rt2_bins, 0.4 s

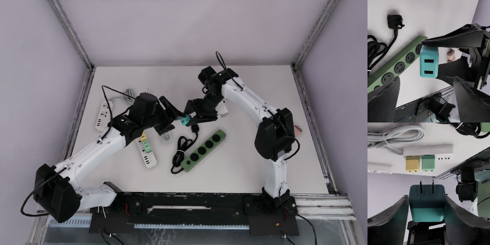R 299 14 176, -17 46 -87, -94 -34 0, 41. L 278 62 206, 59 -52 -62, 24 -62 75, 65. Camera -152 10 945, 49 3 -87, 1 -100 -3

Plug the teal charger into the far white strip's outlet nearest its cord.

0 128 128 128 128 128 128 255 128 128 128 128 128 128 55
